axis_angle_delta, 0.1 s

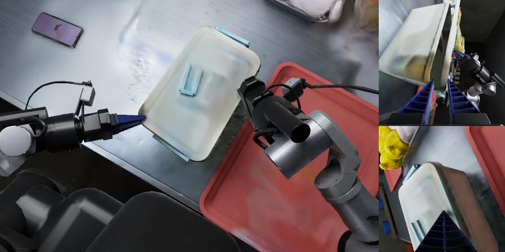R 449 -4 199, 47 47 -75, -38 -66 -65, 0. L 258 182 196, 70 -67 -25, 19 -16 97, 30. Camera 176 -3 914, 17 10 -98, 49 -87 0

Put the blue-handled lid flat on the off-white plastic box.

right position: 0.0 -0.2 -0.2; rotation: -0.61 0.67 -0.43 0.5
left position: -1.0 1.2 0.1; rotation: 0.15 0.27 0.95 0.4; gripper: 3.0
